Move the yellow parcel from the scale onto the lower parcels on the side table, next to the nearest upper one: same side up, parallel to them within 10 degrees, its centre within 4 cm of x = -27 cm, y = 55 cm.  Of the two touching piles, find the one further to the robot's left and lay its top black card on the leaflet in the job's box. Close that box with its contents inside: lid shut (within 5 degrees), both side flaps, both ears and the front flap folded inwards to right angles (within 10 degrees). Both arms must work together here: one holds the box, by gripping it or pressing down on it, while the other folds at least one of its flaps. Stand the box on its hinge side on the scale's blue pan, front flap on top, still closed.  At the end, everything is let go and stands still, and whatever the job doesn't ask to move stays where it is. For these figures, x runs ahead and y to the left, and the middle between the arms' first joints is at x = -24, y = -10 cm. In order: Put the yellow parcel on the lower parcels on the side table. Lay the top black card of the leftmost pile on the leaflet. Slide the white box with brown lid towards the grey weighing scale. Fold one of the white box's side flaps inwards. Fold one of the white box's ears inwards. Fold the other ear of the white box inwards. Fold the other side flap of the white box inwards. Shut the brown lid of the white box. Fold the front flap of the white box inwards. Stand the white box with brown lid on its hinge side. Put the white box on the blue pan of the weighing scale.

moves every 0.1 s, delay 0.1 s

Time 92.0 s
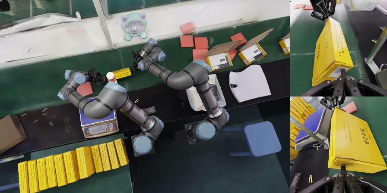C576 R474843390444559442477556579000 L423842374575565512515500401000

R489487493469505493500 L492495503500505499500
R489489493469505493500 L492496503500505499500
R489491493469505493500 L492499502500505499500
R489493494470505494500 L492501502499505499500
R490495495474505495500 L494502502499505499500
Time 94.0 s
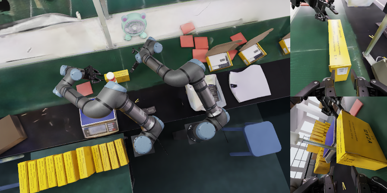C576 R474837387444533424490588546040 L416837375571570509513499401039

R514481504507501502540 L498486500499493510538
R515479505508501502540 L498484500498492511535
R512483504506500502530 L498488500498494509524
R509487503505500501514 L498492500499496507509
R506492503503500501507 L498496499499498504500
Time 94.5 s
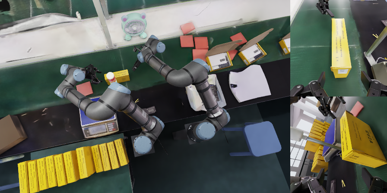C576 R477832388444538427489585552082 L416833375562577512520500402078

R504495502502500500505 L499499499
R503496502
R502497502
R502497501
R501498501
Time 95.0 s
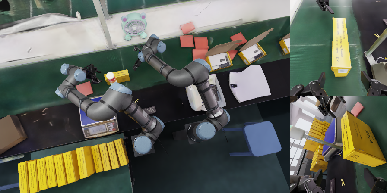C576 R478831388444539427489584553087 L416832375560579512521500402078

hold
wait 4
R502498500 L505501502
R505495501 L511502503
R507492501 L517503504
R509489502 L521504506
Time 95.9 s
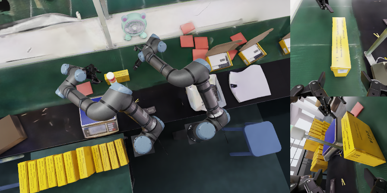C576 R479830389443539427489584553087 L417833375561579512521499402078

R510488502 L523504506500499500500
R511487502 L524504507
R511487502 L524504507
R511487502 L524504507
R509490502 L520503505
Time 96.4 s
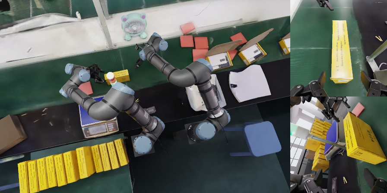C576 R482827389443539427489584553087 L423834377561579513521499402078

R509490502 L520503505
R509489502 L521504505
R509488502 L522504506501499500500
R510487502 L523505506
R510487502 L523505506
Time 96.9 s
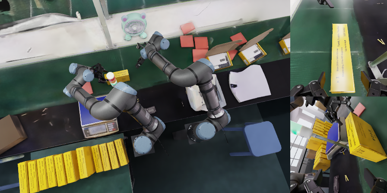C576 R485823390444539427489584553087 L430836378561578513522499402078

R510487502 L523507506
R510487502 L523508506
R510487503 L522510506
R509489502 L518509505
R509489502 L517510505
